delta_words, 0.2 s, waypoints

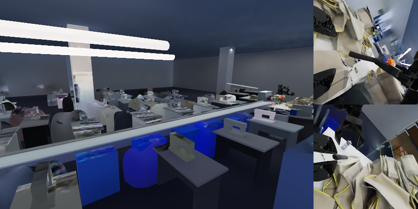R 5986 991 6772, 91 41 -8, -28 47 -84, 14. L 6134 1046 6805, -73 16 -67, -55 44 71, 67. Camera 1355, 0 21 98, 100 0 0

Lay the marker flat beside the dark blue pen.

R tipaway 0 close 6 L left 35 up 40 away 2 tipnear 9 cw 9 tipright 7 open 1
